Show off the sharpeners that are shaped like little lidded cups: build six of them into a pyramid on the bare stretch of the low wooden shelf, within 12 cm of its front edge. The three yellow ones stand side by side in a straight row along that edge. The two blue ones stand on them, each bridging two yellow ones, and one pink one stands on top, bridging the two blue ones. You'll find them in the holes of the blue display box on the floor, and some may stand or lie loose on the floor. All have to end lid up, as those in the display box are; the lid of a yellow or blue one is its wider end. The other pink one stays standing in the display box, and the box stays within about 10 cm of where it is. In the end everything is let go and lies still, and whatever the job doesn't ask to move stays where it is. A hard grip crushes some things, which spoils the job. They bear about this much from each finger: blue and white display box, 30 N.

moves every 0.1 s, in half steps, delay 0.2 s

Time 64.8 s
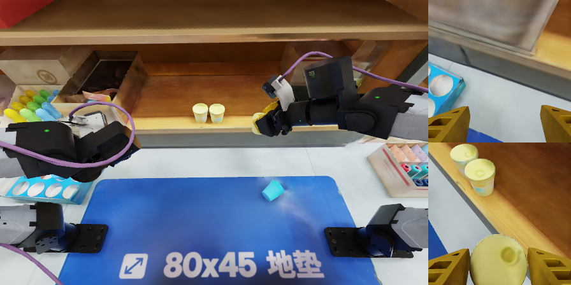C553 R531593337437557553564499577047 L423608326474562574593496536059

L390484472515438513500
L392484474513440515500
R500504498 L392488472512442517500
R500504498 L390492472508444519500
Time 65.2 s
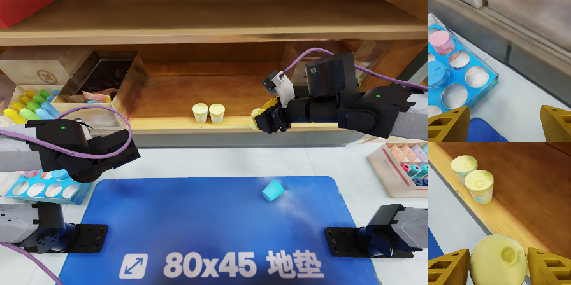C553 R530590339436554556565498576047 L409611321450562561576497565059

R500504498 L388498470506446523500
R500504498 L416492474504464522500
R500504498 L424494477502470522500
L431494482500476522500
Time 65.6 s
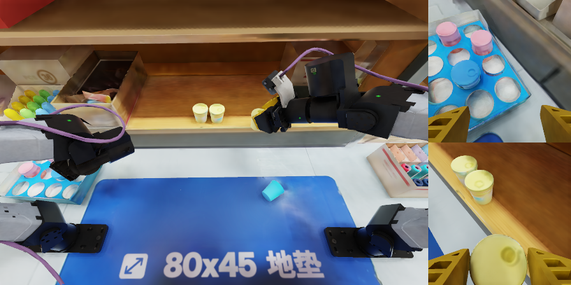C553 R530590339436554556565498576047 L396614318433560544552495585059

L427496483500474522500
R500504498 L441496489500482520500
L454494494503488516500
L462494497503490516500
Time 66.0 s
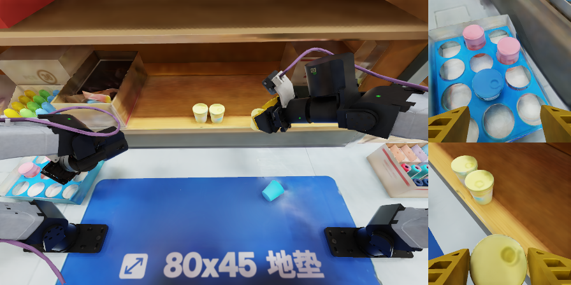C553 R530590339436554556565498576047 L387617315425558532538497593059

L464494497501492516500
L468494497500494518500
L468492495501496516500
L468492495498498518500
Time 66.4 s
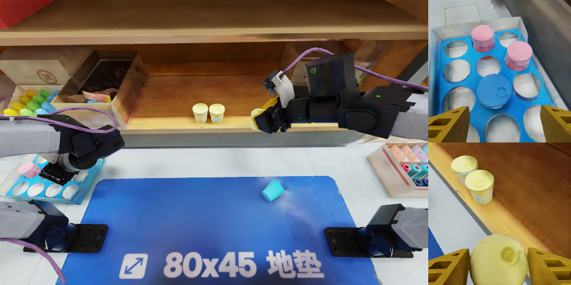C553 R530590339436554556565498576047 L384619315423558526530496595059

L469492493498496518500
L472488493496498518500
L476486496496502518500
L480482494497504516500
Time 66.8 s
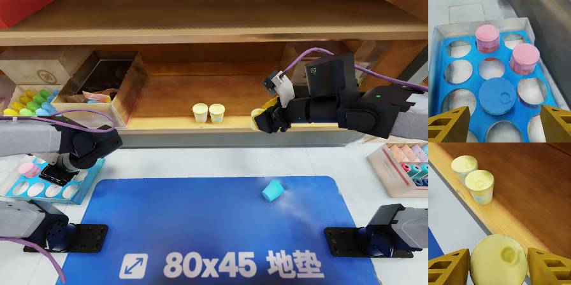C553 R530590339436554556565498576047 L382621315421557523525495597059

L480480494497504516500
L482480494497504516500
L483480492497504516500
L485482493497502514500
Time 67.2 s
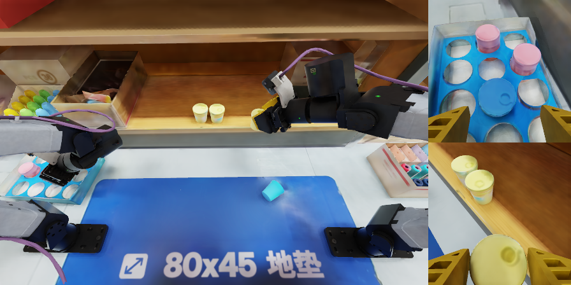C553 R530590339436554555565498576047 L381621315421557523525496597059

L487484493497502512500
L489488491495502510500
L493492491495500506500
L497494492
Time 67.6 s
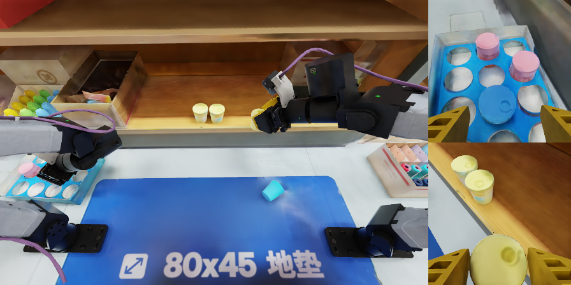C553 R530590339436554555565498576047 L380619315419553524526496596059

L498496496
hold
hold
hold
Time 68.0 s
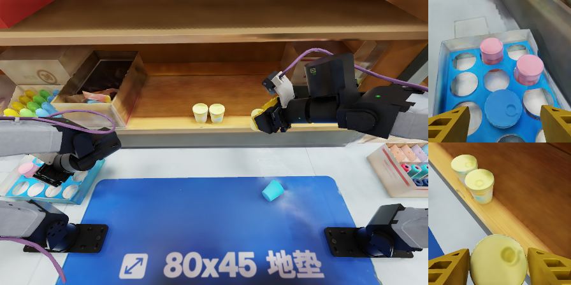C553 R530590339437554555565498576047 L378618314417551523527500596059

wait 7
R480500520 L489518511502500498509
R458500542 L476534520502500498509
R456496542 L478536522
R449486548506500505490 L486540523504506500500
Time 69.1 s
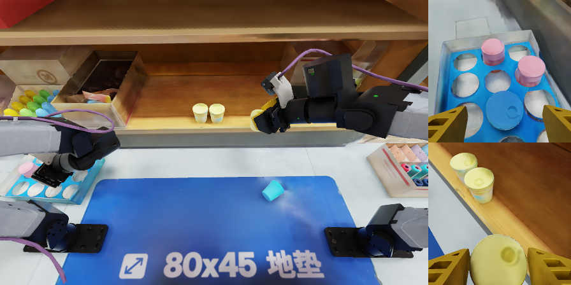C553 R529592340437556554565498576047 L377619314417552521525500597066

R449478550509502507490 L494538526506508501500
R455474548511502509490 L494532520506506501500
R460480546511504509490 L495530514506506503500
R464480543509504509490 L495526512504506502500
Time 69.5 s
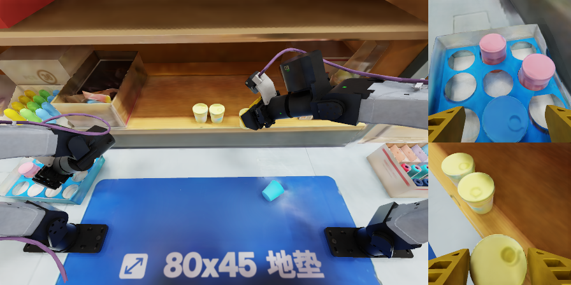C553 R522595345438559552563499578047 L374624315418553520524500597068

R466476541511504509490 L495524510504504502500
R468476539511504509490 L495518510
R473480534509504509490 L497516508
R477478532509504509490 L497516506
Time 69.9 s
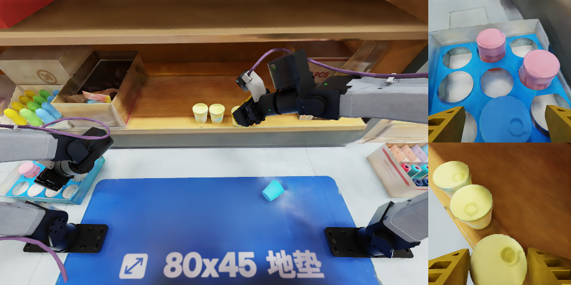C553 R517597349437559551563499578047 L373627315418553522525499597068

R484482525509504509490 L496516504
R488486519509504509490 L496514502
R490488517509504509490 L496514502
R493494515507504507490 L498510504
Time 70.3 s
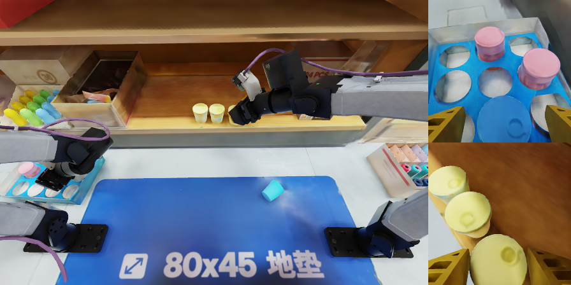C553 R515597352437558552563499578047 L373628315418553522526499597068

R495502512505504507490 L497508506
R497506510506504505490 L497508506
R497508508504504504490 L500508504
R499512506504504502490 L500506504
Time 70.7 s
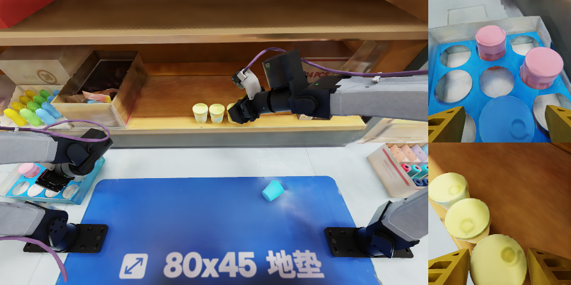C553 R514596353436555553563498578047 L373628315418553522526499597068

R501512506 L500504504
R501512506 L502502504
R501510506
R501508506
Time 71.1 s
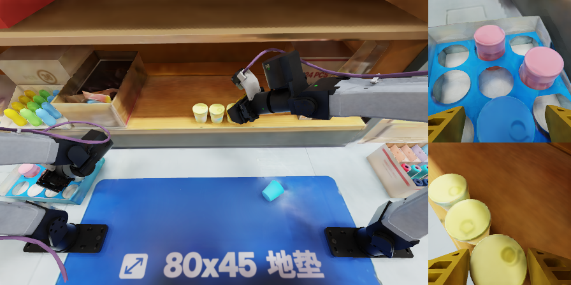C553 R514597353436555553563498578047 L372629315418552523526498596068

R501508506
R501506506
R500502504
hold
